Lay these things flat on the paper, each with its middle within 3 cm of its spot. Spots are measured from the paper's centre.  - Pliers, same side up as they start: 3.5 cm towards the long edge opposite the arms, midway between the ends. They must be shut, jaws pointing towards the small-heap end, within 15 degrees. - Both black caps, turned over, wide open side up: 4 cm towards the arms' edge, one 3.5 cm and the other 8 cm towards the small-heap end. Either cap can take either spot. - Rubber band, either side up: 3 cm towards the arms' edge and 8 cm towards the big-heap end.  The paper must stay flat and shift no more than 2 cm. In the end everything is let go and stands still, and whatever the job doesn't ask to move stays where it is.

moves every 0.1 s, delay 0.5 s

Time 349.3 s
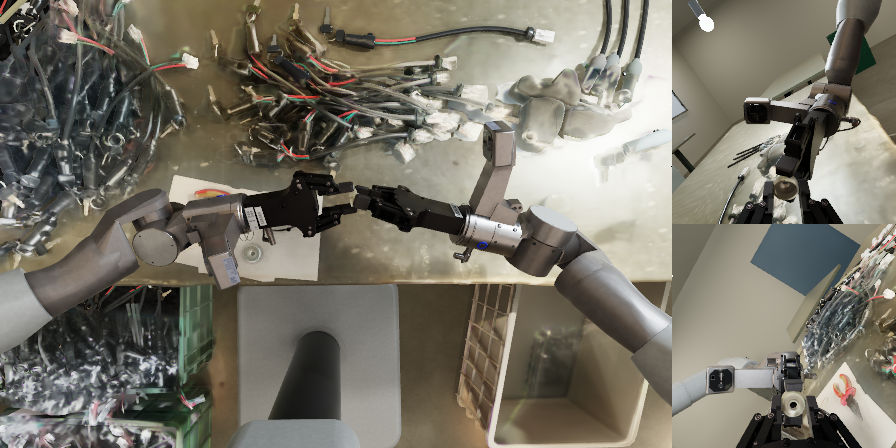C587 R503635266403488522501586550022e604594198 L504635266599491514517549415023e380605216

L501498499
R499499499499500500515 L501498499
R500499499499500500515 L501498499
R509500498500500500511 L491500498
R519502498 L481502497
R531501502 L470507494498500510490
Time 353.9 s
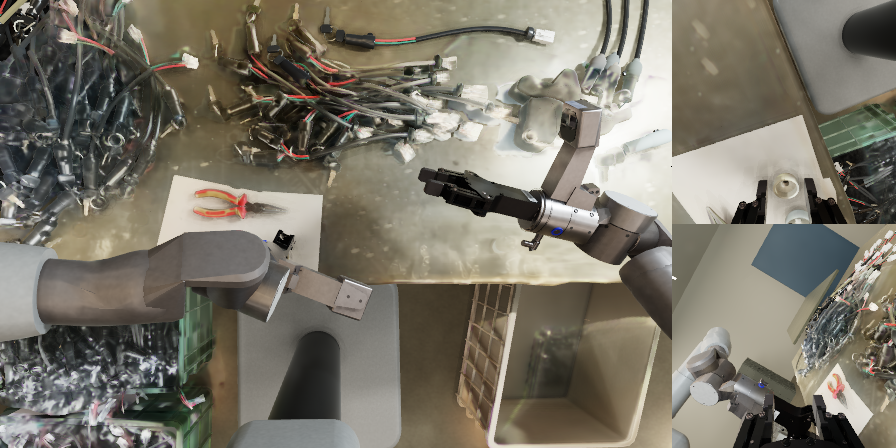C587 R525630270403488522500587550036e608590193 L474671243500600500463500407036e398574238

L453465516
L460470513
L473479509
L483485506
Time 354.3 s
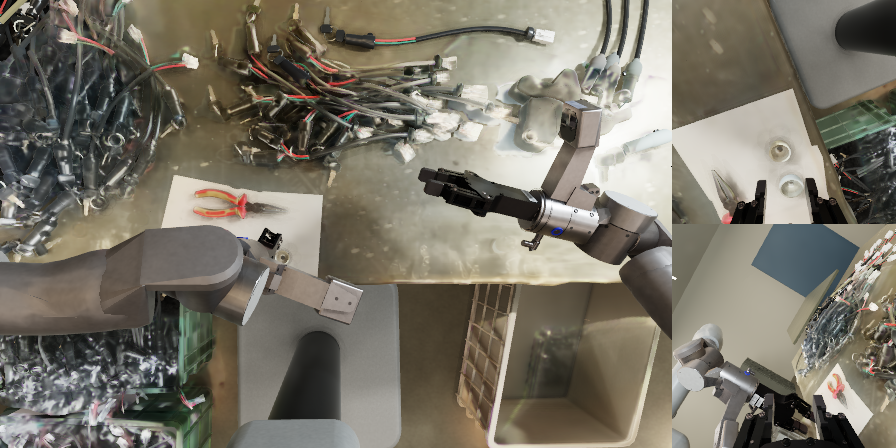C587 R525630270403488522500587550036e608590193 L464656246501600500463500407036e390563232

L492493502
L497497501e501493498
L500500499e502494500
hold
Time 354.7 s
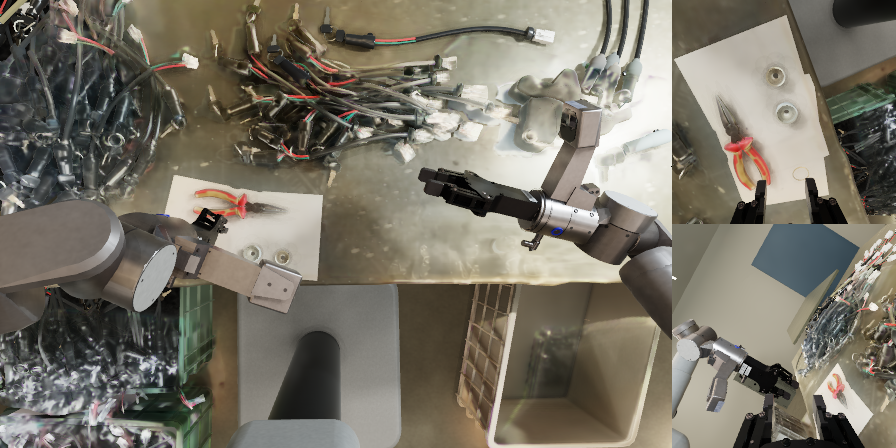C587 R525630270403488522500587550036e608590193 L451646251501600501463501407036e380553224

hold
hold
hold
hold
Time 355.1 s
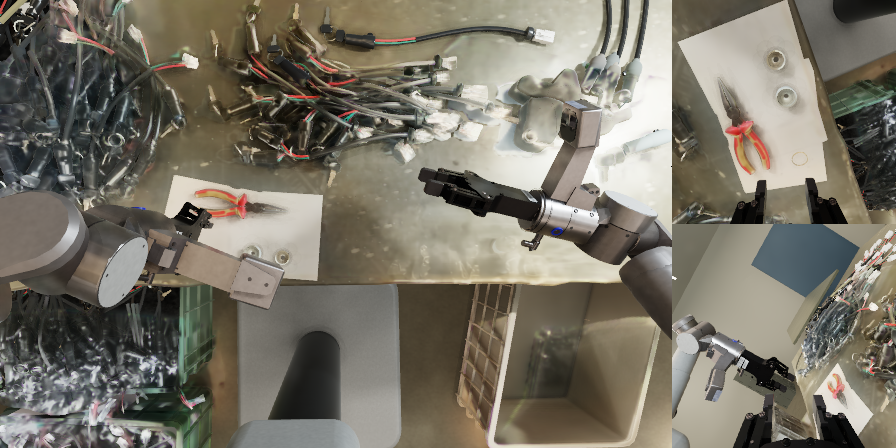C587 R525630270403488522500587550036e608590193 L449644252500600501464501407036e378551222

hold
hold
hold
hold
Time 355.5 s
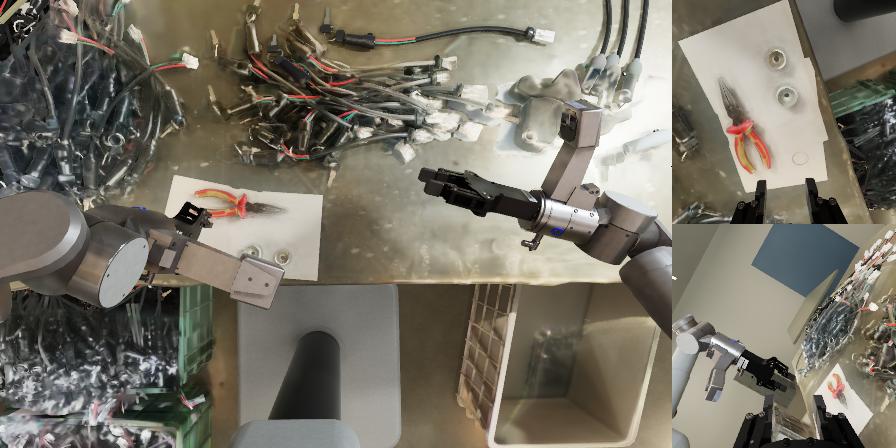C587 R525630270403488522500587550036e608590193 L449644252500600501463501407036e378550222

hold
hold
hold
hold
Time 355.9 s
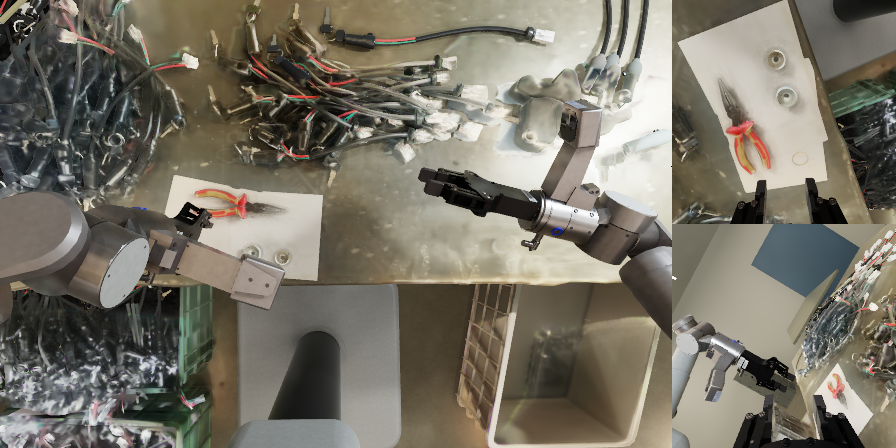C587 R525630270403488522500587550036e608590193 L449644251500600501463501407036e378550222

hold
hold
hold
hold
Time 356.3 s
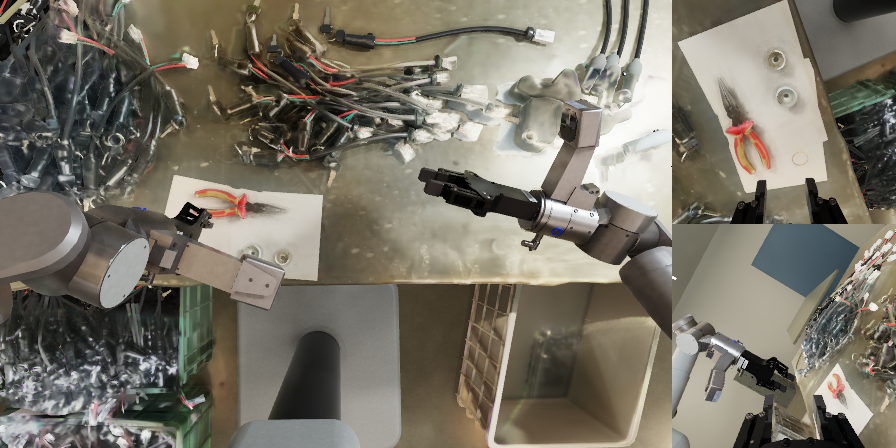C587 R525630270403488522500587550036e608590193 L449644251500600501463501407036e378550222

done
